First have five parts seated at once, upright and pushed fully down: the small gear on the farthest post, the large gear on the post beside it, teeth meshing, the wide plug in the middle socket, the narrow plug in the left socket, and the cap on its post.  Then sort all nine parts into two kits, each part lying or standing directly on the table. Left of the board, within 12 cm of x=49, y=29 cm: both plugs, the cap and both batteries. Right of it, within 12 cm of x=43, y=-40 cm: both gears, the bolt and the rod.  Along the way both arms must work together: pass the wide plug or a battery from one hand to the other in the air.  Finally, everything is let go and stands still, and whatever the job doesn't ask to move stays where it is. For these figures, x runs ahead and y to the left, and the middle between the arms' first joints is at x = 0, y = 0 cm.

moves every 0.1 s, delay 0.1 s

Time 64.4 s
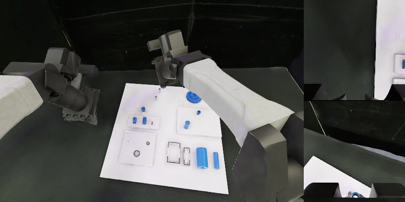C555 R510617354475572565594501535012 L449615310504595531599499489035

R491503497498498499490
R493504496497499499490
R495504495497499499490
R497504495
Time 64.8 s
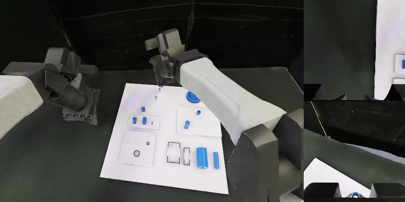C555 R508617355474572564593501536012 L449615310504595531599499489035

R497504494
R497503495
R497503495
R497502496
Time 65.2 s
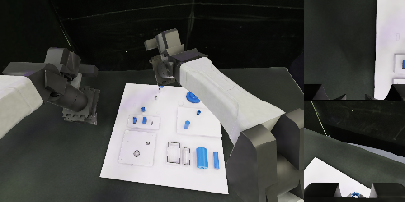C555 R508617355474573564593501536012 L449615310504595531599499489035

R498502497
R499501498
hold
hold
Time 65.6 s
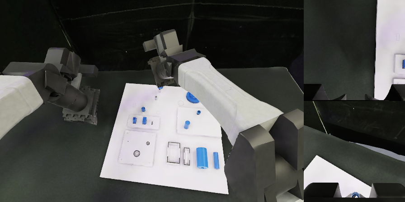C555 R507618354474574562593501537012 L449615310504595531599499489035

hold
R501501500
R500501500
R500503500
R500504500
R501506500499500500490
R500508499
R501510499
R501512499498500499490
R501514499
R501515499
R501512499
R501508500
R501507500
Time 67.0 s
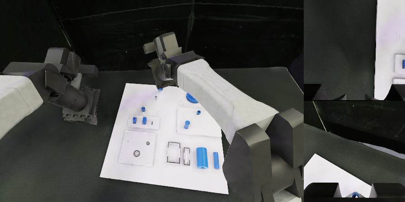C555 R507620354475575561593501537012 L449615310504595531599499489035

R501507500
R501507500
R501507500
R501507500
R501505500
R500504500
R501504499
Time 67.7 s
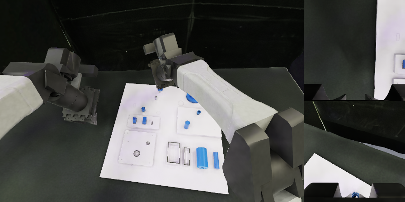C555 R507621354475575562593501537012 L449615310504595531599499489035

R501504498
R501504497
R502504497
R502504497
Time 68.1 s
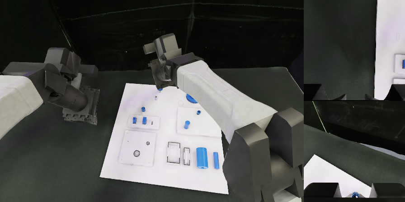C555 R507621354474574562593501537012 L449615310504595531599499489035

R502503497
R502503497
R501503497
R502506497
R502508497
R502510497
R501512497
R501515497497500499490
R502517497497500499490
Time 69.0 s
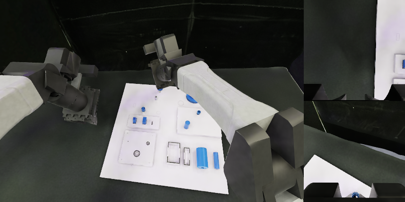C555 R507621354474573563593501537012 L449615310504595531599499489035

R501517497497500499490
R502517497497500499490
R502517497497500499490
R502517496496501498490
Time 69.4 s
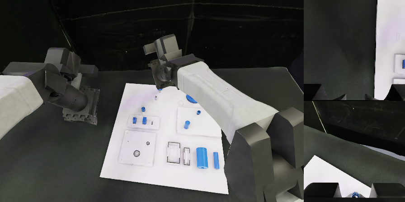C555 R507621355474573564593501537012 L449615310504595531599499489035

R503517496496501498490
R502517495496500498490
R502517495495500498490
R502517495495500498490
R502516495496500498490
R502516495496500498490
R502516495496500499490
R502516495496500498490
R502516495496500498490
R502517495496500498490
R502517495496500498490
R502517495496500498490
R502517495496500498490
R502517495496500498490
R502517495496500498490
R502517495496500498490
R502517495496500498490
R502517495495500498490
R502517495496500498490
R502517495496500498490
R502517495495500498490
R502517495495500498490
R502517495496500498490
R502517495496500498490
R502517495496500498490
R502517495495500498490
R502510495495500498490
R502502495496500498490
R502495495496500498490
R502488494496500499490
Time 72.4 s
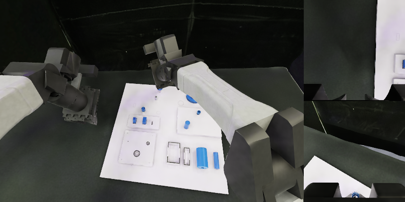C555 R507621355474573564593501537012 L449615310504595531599499489035

R502482495497500499490
R503477496499500500490
R502479499502500501490
R501482501503500501490
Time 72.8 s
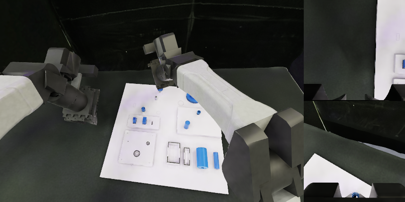C555 R507621354475575561593501537012 L449615310504595531599499489035

R501484501503500501490
R501486501503500501490
R502484501503501501490
R503482501503501500490
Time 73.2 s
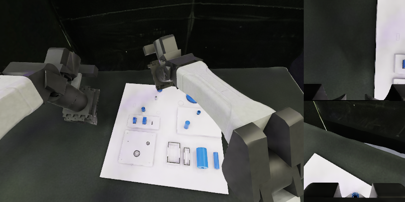C555 R507622354474575561593502537012 L449615310504595531599499489035

R503479501503501500490
R503478501503501500490
R503478501503501500490
R503478501503501500490
R503479501
R502479501
R502479501
R503480501
R502480501
R502481501
R501485501
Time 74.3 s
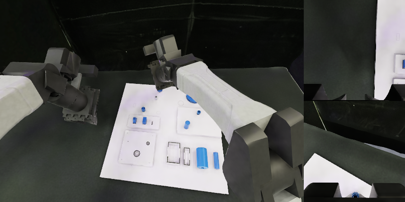C555 R507621353475575561593502537012 L449615310504595531599499489035

R499490504503499501490
R495493510505499503490
R494495511505499503490
R493495510505498503490
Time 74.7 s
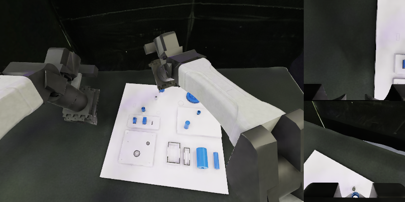C555 R509619351477577560593501536012 L449615310504595531599499489035

R493495510505498503490
R494496509504499503490
R495498507503499502490
R496500504
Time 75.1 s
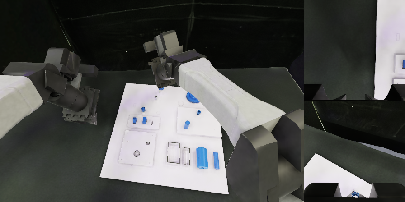C555 R508618353476574562593500536012 L449615310504595531599499489035

R497503501
R499505499
R500506498
R500506498
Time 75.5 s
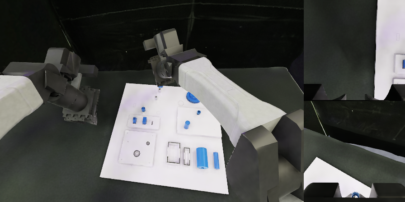C555 R507616354475572564593500536012 L449615310504595531599499489035

R499506498
R499506498
R499506498
R500506498
R500505498
R500506498498501500490
R500507498498502501490
R500509498497502501490
R501510498497501501490
R501512498497501500490
R500513497497501500490
R500514497497502500490
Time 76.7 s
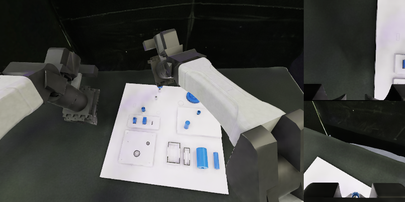C555 R507617354474573564593501537012 L449615310504595531599499489035

R501515497497502500490
R501516497496502500490
R502518497496502500490
R501518497496502500490
R501514497497502500490
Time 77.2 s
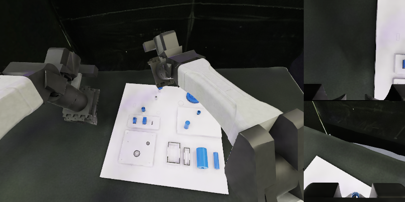C555 R507619354474573563593501536012 L449615310504595531599499489035

R500511498497502500490
R501510498497502500490
R501510498497502500490
R501509498
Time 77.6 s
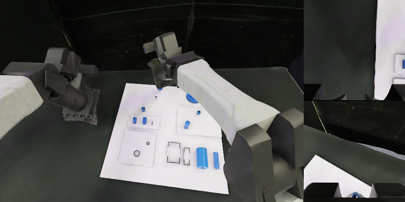C555 R507620354475574562593501536012 L449615310504595531599499489035

R501506498
R501503498
R501501498
R501501498
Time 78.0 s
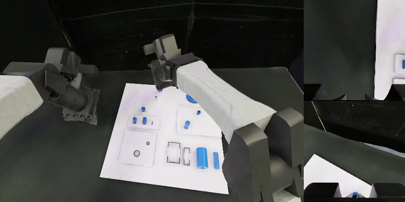C555 R507621354475575562594502535012 L449615310504595531599499489035

R501501499
R502501499
R502501499
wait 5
R501503499
R501506499
R500508499
R500510499
R501513499
R501515499
R501515499
R500513499
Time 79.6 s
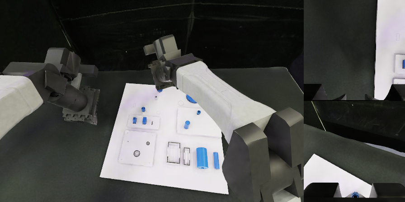C555 R507622354475575561594503535012 L449615310504595531599499489035

R500511499
R500511499
R501511499
R501510499
R500509499
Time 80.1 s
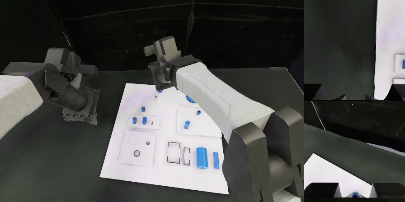C555 R507623354475575561594503535012 L449615310504595531599499489035

R500506499
R500505499
R501503499
R501502499
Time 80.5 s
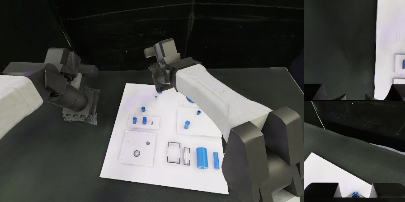C555 R507625354475575561594503535012 L449615310504595531599499489035

hold
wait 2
R500500499500499500525
R500500498500499500525
R500500499500500500523
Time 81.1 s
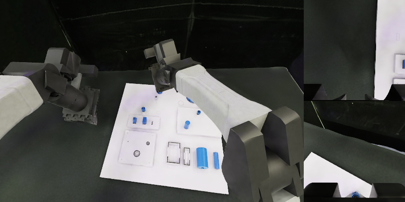C555 R507626353475575561594503535023 L449615310504595531599499489035

R500495501
R499492503
R499493503
R499493503
R499484503
R499475503
R501464502
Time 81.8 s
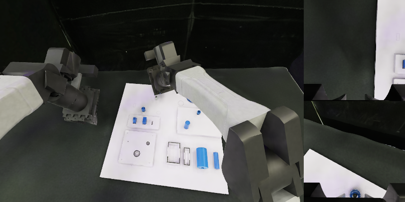C555 R507627352476576560594503535037 L449615310504595531599499489035

R502454502
R513457497501502500500
R525462491500504499500
R538471485499506499500
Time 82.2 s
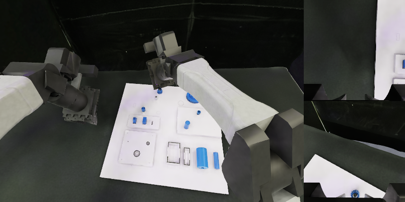C555 R508620353476576560594503534037 L449615310504595531599499489035

R547473483500507499500
R549475484501507500500
R532476494503505501500
R528477497505504501500
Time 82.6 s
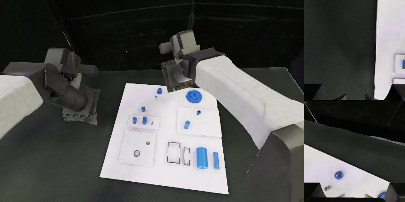C555 R522618346482581556596502527037 L449615310504595531599499489035

R529478496505504501500
R534479491505505500500
R535476494506505500500
R532475499507505501500
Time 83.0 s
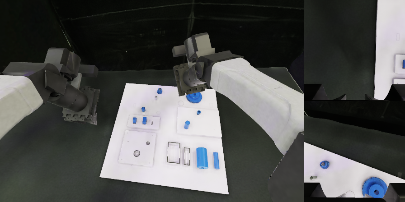C555 R532620341486583554598502522037 L449615310504595531599499489035

R525476502508504501500
R517481503508503501512
R511486503507502501512
R508487505507501501507
